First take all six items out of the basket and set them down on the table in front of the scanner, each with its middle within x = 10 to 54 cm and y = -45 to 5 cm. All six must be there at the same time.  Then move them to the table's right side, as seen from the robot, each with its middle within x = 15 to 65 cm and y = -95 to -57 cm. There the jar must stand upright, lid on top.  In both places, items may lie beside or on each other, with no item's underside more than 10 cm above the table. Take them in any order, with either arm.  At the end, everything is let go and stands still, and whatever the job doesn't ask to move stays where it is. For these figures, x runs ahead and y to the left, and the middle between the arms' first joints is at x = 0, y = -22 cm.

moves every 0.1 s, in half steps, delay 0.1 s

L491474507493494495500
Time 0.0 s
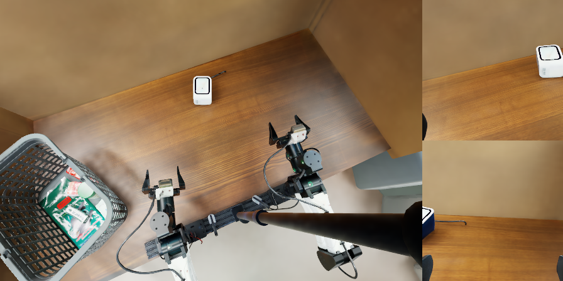C571 R571683335476498597597489524101 L458685288484503599598516515101

L482450512487486490500
L463394518481472484500
L446348518480460479500
L415334508475448475500
L395338494472440472500
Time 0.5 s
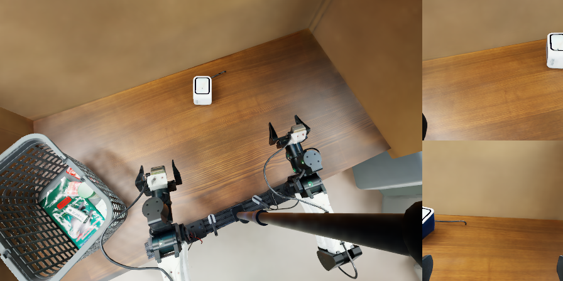C571 R571683335476498597597489524101 L455678291477524594597511521101

L378360472473438470500
L367378455475440471500
L366410437476446474500
L371430433479454477500
L379450430478464479500
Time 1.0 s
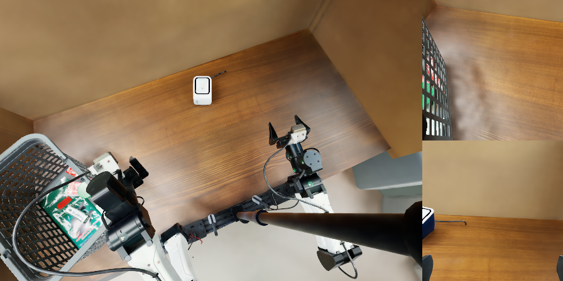C571 R571683335476498597597489524101 L426656281450563560579504562101

L382458429478470481500
L382462429477474482500
L382464429476474484500
L393468437478478489500
L404470443479480492500
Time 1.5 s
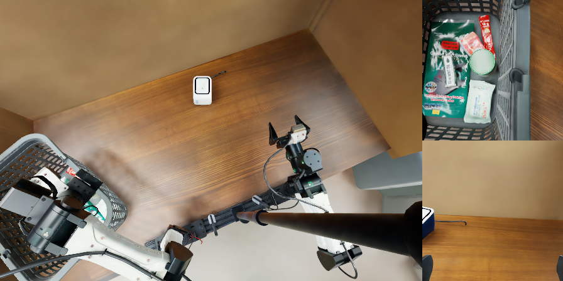C571 R571683335476498597597489524101 L401654263454584529559505580101

L429472455484484498500
L443474465489486502500
L467478479493492506500
L482478486497496507500
L492480493500498506500
